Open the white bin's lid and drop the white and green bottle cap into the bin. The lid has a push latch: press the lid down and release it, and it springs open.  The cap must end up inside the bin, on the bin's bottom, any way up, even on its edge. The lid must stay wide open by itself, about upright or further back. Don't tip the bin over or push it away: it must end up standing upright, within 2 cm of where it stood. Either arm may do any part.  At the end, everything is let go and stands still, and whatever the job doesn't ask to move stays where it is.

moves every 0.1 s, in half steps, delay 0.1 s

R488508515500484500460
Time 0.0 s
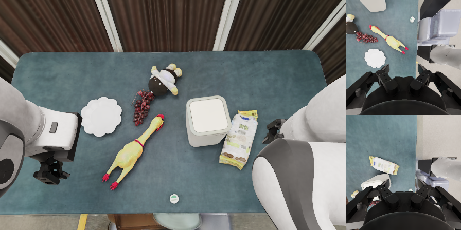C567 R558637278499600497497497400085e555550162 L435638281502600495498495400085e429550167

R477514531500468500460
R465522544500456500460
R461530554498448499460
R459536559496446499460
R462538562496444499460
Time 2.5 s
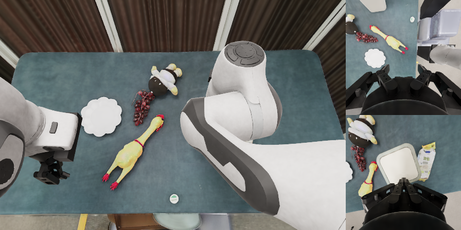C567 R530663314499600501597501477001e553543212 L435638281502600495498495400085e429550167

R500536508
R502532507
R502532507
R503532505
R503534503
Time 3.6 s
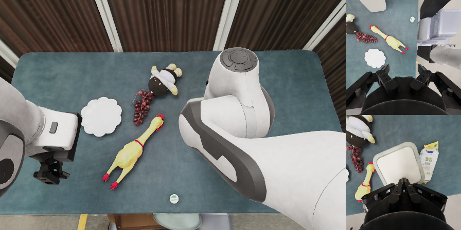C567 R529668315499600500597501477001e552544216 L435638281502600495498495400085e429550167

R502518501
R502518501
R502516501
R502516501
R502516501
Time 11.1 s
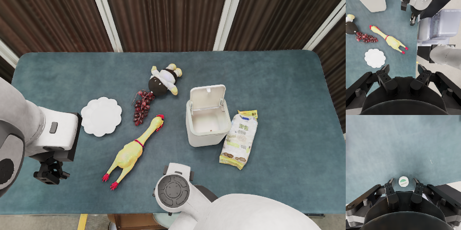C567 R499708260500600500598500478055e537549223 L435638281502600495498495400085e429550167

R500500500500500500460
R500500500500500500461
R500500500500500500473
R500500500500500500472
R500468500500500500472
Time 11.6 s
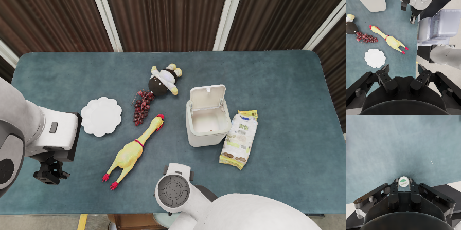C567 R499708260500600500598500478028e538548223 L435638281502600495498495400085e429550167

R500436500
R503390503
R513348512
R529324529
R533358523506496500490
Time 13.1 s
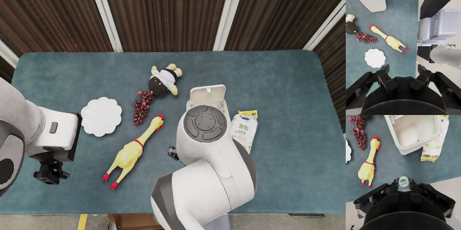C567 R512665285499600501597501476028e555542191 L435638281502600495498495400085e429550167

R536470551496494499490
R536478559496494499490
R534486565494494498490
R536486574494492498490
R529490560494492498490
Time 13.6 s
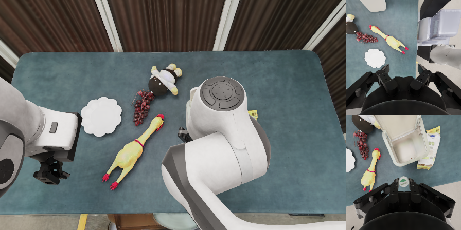C567 R519660296500600503597501475028e555542195 L435638281502600495498495400085e429550167

R528492564494492500490
R529492568494492500490
R533492577494492498490
R527492561494494498490
R522514556494494500490
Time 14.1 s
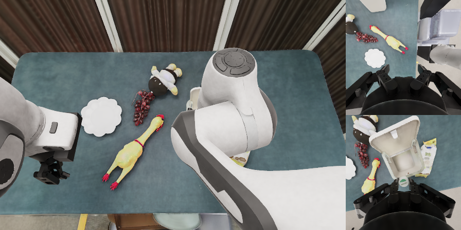C567 R525659310500600502597501475028e553543206 L435638281502600495498495400085e429550167

R518530548496492501490
R515540543496492501490
R514540541498492501490
R509526529498492501490
R504520518499492502490
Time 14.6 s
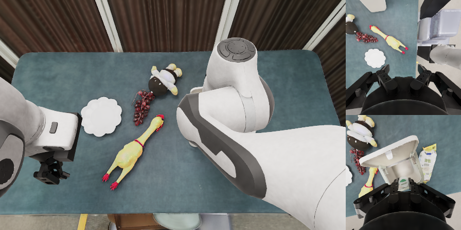C567 R529665319500600500597500475028e551545217 L435638281502600495498495400085e429550167

R499516510499492502490
R499514504499492502490
R499512502499492502490
R500512500499492502490
R500510500499492502490
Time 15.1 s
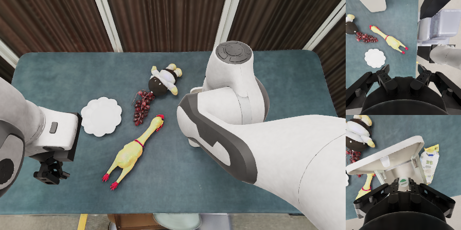C567 R529670321501600500597499475028e550546222 L435638281502600495498495400085e429550167

R500512500499492502490
R500510500501492502490
R500504500501492502490
R501500498501492502490
R501494496499492502490
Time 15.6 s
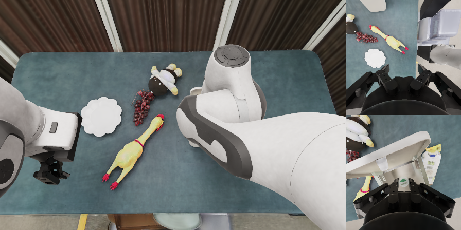C567 R529673321500600500597499475028e550547224 L435638281502600495498495400085e429550167

R502492494499492502490
R502492494499494502490
R502492494499494502490
R500492494
R498492493
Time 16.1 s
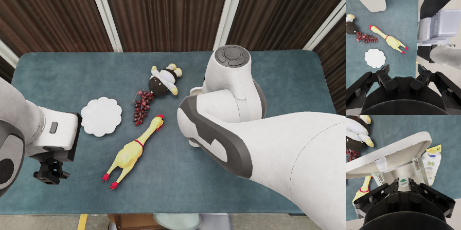C567 R529674321500600500597499477028e550547224 L435638281502600495498495400085e429550167

R496492493
R496492493
R498492493
R498492493
R500492494
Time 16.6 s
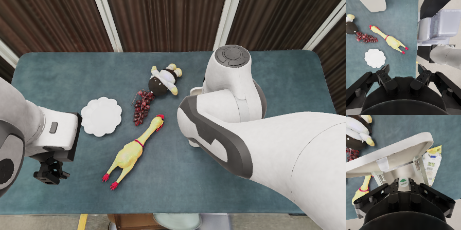C567 R529674321500600500598500479028e550547224 L435638281502600495498495400085e429550167

R500494494
R500496494
R499500496
R497502495
R499504498
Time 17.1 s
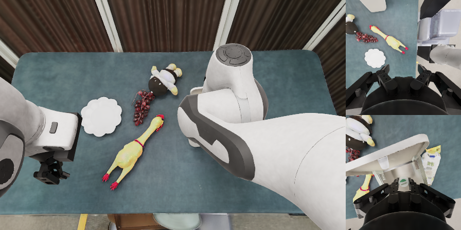C567 R529672321500600500598500478028e550546223 L435638281502600495498495400085e429550167

hold
hold
hold
hold
R499500502502500501520
R499500502502500501520
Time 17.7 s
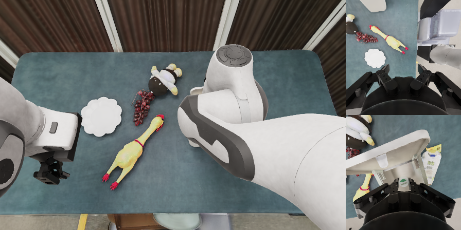C567 R529673320500600499598500478028e550546223 L435638281502600495498495400085e429550167

R500474500502500501520
R499448498502500501512
R500412492
R502384486
R502370486
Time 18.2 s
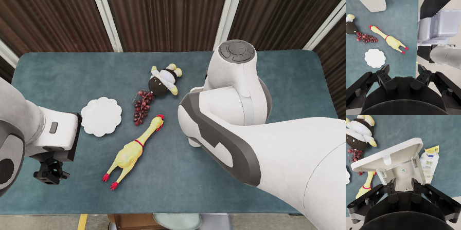C567 R529666320499600500598501478048e551545219 L435638281502600495498495400085e429550167

R501368488
R500408494
R500450500
R499486504
R498504506
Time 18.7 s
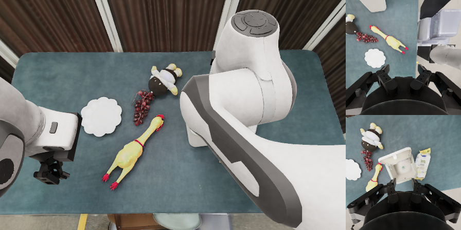C567 R529647317499600502598501478048e554543206 L435638281502600495498495400085e429550167

R500508506
R500508508
R500508508
R499506510
R499504510
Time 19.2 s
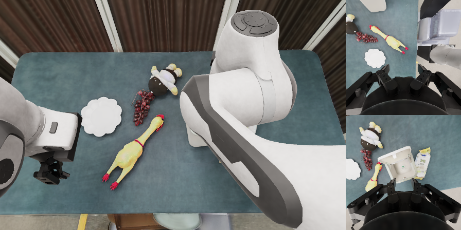C567 R530647317499600501598501478048e554543206 L435638281502600495498495400085e429550167

R499502510
R500500508
R499498504
hold
hold
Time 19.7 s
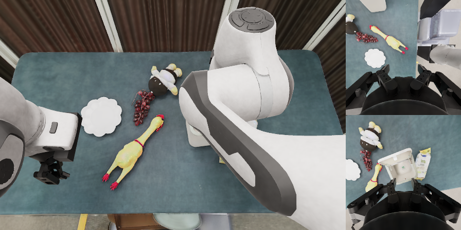C567 R529648318499600500598501478048e553543209 L435638281502600495498495400085e429550167

hold
hold
hold
hold
hold
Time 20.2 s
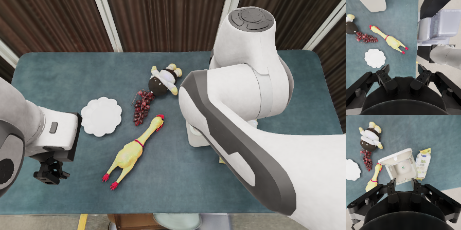C567 R529648319499600500598501478048e553543209 L435638281502600495498495400085e429550167

hold
hold
hold
hold
hold
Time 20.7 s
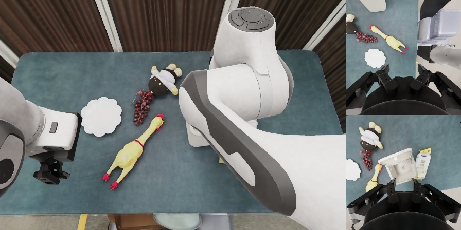C567 R529648319499600500598501478048e553543209 L435638281502600495498495400085e429550167

hold
hold
hold
hold
hold
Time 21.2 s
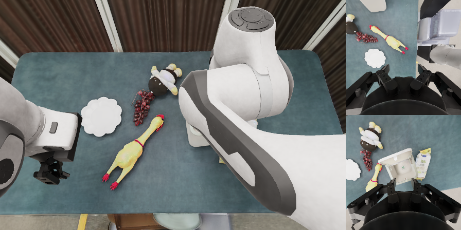C567 R529648319499600500598501478048e553543209 L435638281502600495498495400085e429550167

done
